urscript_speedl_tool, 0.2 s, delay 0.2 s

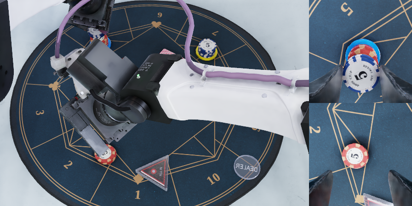R -91 646 374, -43 83 36, 66 2 75, 62. L -132 667 661, 14 82 55, 96 1 -27, 39. Camera 731, 0 83 56, 100 0 0

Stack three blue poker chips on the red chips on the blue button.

speedl(in_tool([-0.007, -0.005, 0.024, 0.01, 0.01, -0.03]), a=5) # right
rq_move(73) # right
speedl(in_tool([-0.001, 0.000, 0.005, 0.00, 0.00, 0.00]), a=5) # left
rq_move(255) # left
